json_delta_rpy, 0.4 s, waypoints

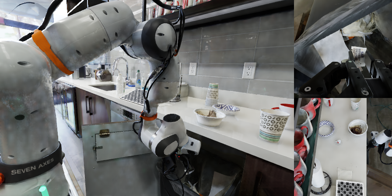R 590 -82 -242, 42 -4 -91, 43 89 16, 26. Camera -3 -422 269, 64 73 -21, 76 -65 3

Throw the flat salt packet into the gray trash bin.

{"arm": {"position": {"x": 49.5, "y": -1.1, "z": -59.9}, "rotation": {"roll": -1.0, "pitch": -2.5, "yaw": 0.0}, "grip": 0.00}}
